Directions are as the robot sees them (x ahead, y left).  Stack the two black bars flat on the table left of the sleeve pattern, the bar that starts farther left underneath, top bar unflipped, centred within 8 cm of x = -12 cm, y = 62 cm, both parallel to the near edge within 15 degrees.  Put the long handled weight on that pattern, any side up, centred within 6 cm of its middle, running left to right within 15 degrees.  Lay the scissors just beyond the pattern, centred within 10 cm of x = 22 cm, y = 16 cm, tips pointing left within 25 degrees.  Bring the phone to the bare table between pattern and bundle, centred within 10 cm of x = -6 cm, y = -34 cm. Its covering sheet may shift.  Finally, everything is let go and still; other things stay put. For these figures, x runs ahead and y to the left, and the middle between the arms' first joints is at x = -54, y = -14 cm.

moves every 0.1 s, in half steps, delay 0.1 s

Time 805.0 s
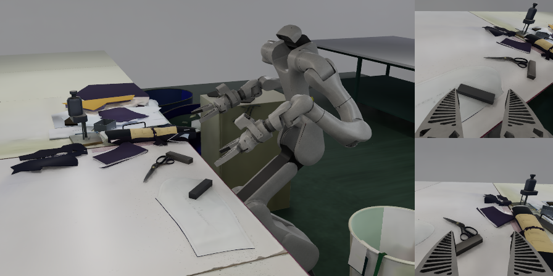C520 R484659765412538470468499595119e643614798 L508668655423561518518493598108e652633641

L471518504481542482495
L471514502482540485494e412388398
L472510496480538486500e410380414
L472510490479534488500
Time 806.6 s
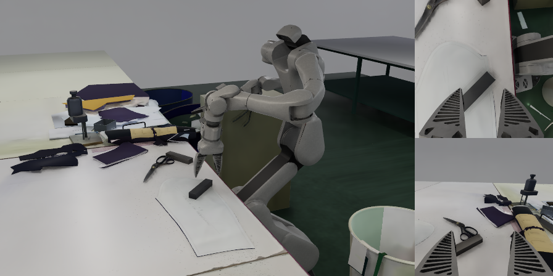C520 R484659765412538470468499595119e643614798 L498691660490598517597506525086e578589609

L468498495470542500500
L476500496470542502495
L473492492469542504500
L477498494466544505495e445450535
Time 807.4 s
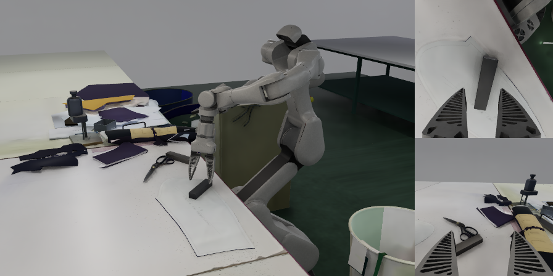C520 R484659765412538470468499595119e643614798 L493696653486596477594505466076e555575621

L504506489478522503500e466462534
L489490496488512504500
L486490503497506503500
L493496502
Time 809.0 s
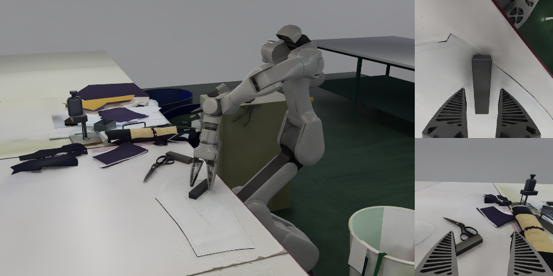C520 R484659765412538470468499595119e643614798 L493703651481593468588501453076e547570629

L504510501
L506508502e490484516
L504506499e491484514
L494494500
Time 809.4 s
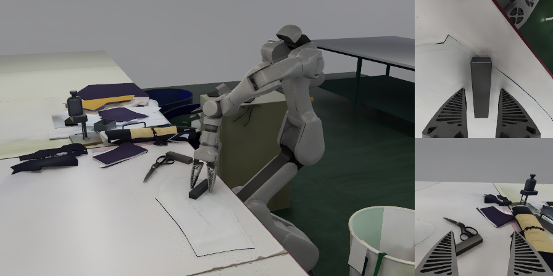C520 R484659765412538470468499595119e643614798 L494705651482593468588501453076e546570631

hold
hold
hold
L502500501500498500460
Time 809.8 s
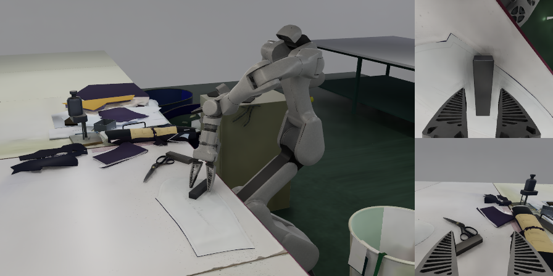C520 R484659765412538470468499595119e643614798 L493705651481593468588501453076e546568631

L502500501500498500460
L502500501500500500460
L499500502500500500464
L500500500500500500464
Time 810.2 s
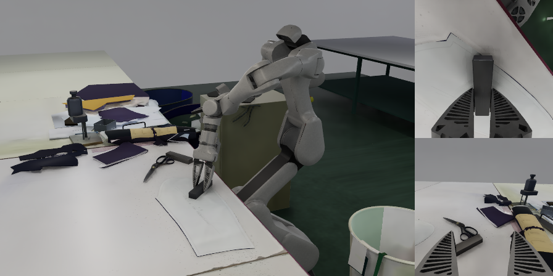C520 R484659765412538470468499595119e643614798 L493705651482593467589501454037e546568631

L500500500500500500464
L500490500
L500478500
L499468497
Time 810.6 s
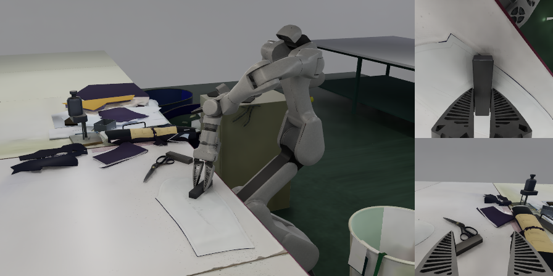C520 R484659765412538470468499595119e643614798 L493704651482593468588501453037e546567632

L494462498e501452509
L497454497e502442511
L486440497
L482458498
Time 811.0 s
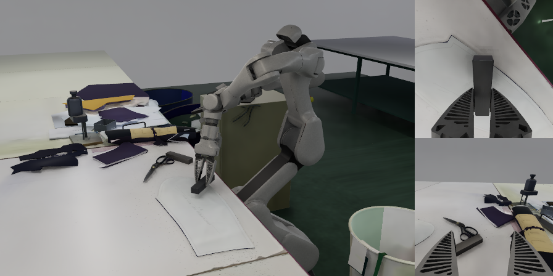C520 R484659765412538470468499595119e643614798 L494697651483593468589500454037e546561632

L492482497
L499494497
L499496497
L497496497
L496496499
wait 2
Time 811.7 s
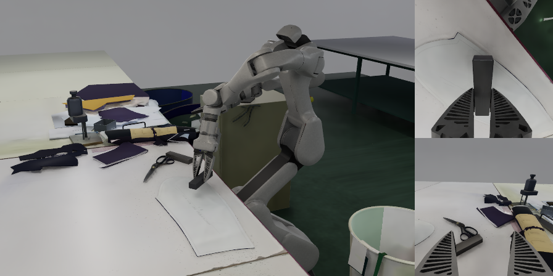C520 R484659765412538470468499595119e643614798 L493694651482593468589501453037e548557632

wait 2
L507494470500496500490
L512488443500492500490
L520484409500486500490
L523482391501482503490e554466458
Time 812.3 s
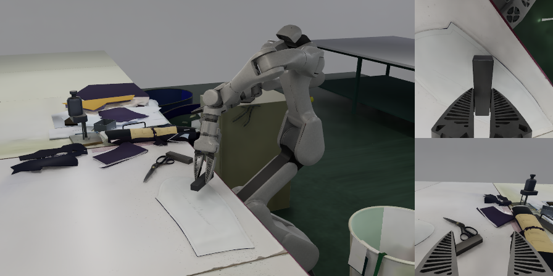C520 R484659765412538470468499595119e643614798 L495692643484593467590500457037e552556628

L531484375501480503490e563468455
L530480371501478503490
L532488365501478504490
L537494364499478504490
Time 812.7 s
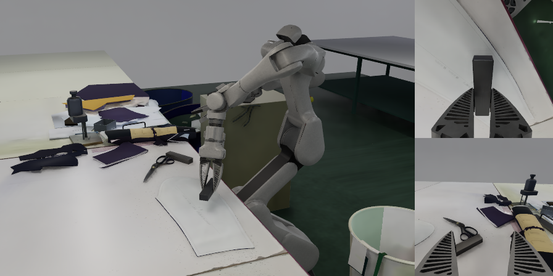C520 R484659765412538470468499595119e643614798 L503690618489593465596500471037e564551619

L544498369499476502490
L544498367501478503490
L549500367501478503490
L550500369499476502490
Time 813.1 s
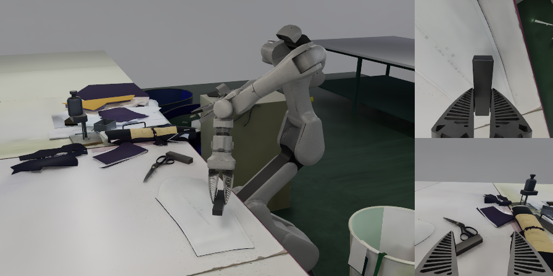C520 R484659765412538470468499595119e643614798 L513690592494593464599500486037e577552612

L554500371499476502490
L560500371499478502490
L564502372499478502490
L565502375499478502490
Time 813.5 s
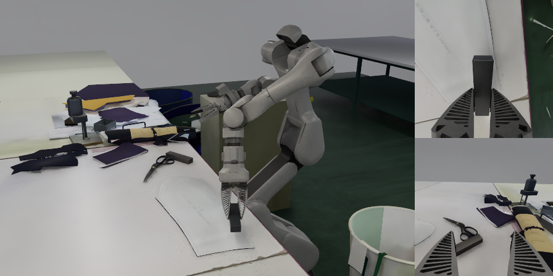C520 R484659765412538470468499595119e643614798 L525691566500593463600501502037e587555608

L571504375499478502490
L576504379499478502490
L581506383500478500490
L585508384500476500490
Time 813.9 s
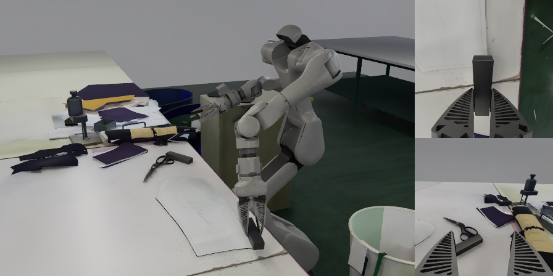C520 R484659765412538470468499595119e643614798 L539691541505593463598502518037e592558606

L580514391500478500490
L579520399500482500490
L558544436501488498490
L536566464499494497490
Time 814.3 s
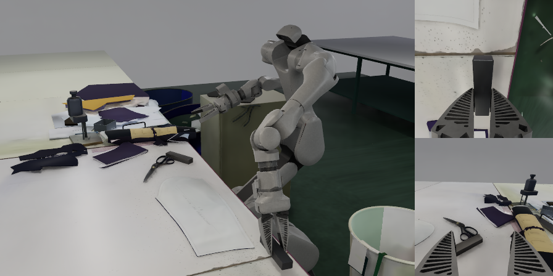C520 R484659765412538470468499595119e643614798 L553692522509593464595503531037e588563606

L514562490
L511546498
L502528501
L499520502
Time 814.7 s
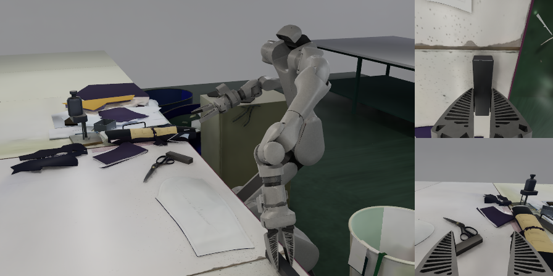C520 R484659765412538470468499595119e643614798 L557703517511593464594502533037e581572607

L500510500500500500529
L498504499500500500529
L498502499500500500527
L498506506502500501507
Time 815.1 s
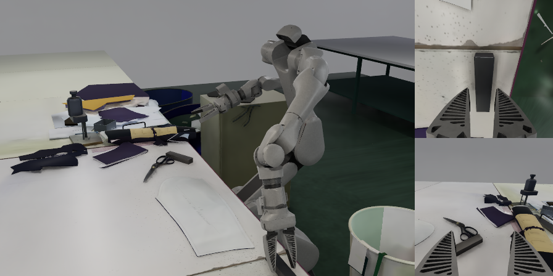C520 R484659765412538470468499595119e643614798 L557704517511593464594502533060e580573607

L500506506
L501506504
L501506504
hold
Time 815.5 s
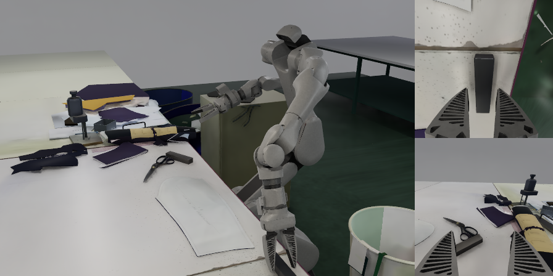C520 R484659765412538470468499595119e643615798 L557704517511593464594502534064e580573607

hold
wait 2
R477504517503498497500 L499470502
R455508537504498495500 L497438501
R426506552505496493490 L473412520499504502500
